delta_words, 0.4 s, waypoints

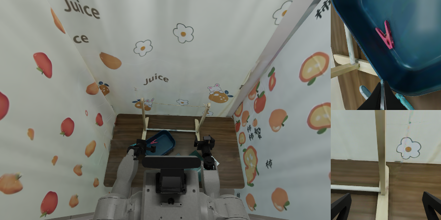R 254 1145 401, -1 34 94, 100 -1 1, 89. L -161 1201 367, 20 85 49, -11 52 -85, 4. Camera 1304, -1 88 47, 100 1 0

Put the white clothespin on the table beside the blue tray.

R close 1 L left 104 down 35 near 12 tipnear 5 ccw 12 tipright 1 close 4
